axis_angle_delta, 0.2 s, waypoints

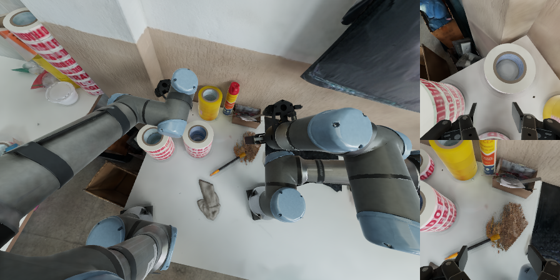R 249 -247 270, 34 0 -94, 0 -100 0, 87. L 467 81 162, 27 23 -94, 64 -77 0, 55. Camera 77 7 751, 37 -12 -92, -15 -99 7

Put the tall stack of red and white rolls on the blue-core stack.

right position: 0.0 0.0 0.0; rotation: -0.06 -1.00 -0.08 0.4; gripper: 8.7
left position: 6.4 5.1 -6.6; rotation: -0.86 0.40 0.31 0.5; gripper: 5.5
